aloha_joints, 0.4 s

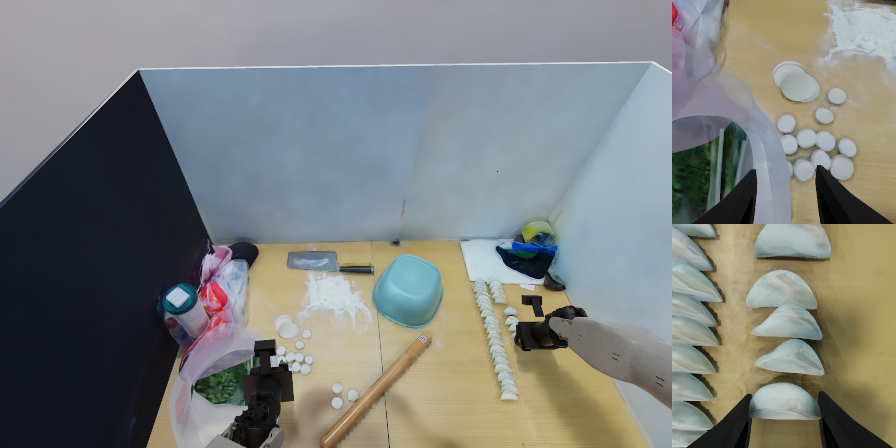R joints -33 -53 70 65 -85 -36 -11, 551 -461 31, 26 1 -97, 0 -100 -1, 41. L joints -18 28 -24 -105 39 21 -35, 450 211 125, 76 7 -64, 8 -100 0, 36. Torso joints -131. Base. Camera 157 61 927, 68 0 -73, 0 -100 0
[-0.311, 0.484, -0.411, -1.835, 0.677, 0.365, -0.607, 0.40, -0.577, -0.933, 1.225, 1.128, -1.476, -0.621, -0.191, 0.45, -0.131, 0.000, 0.000, 0.000]

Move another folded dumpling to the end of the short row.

[-0.311, 0.484, -0.411, -1.835, 0.677, 0.365, -0.607, 0.40, -0.577, -0.922, 1.229, 1.110, -1.470, -0.615, -0.183, 0.44, -0.131, 0.000, 0.000, 0.000]
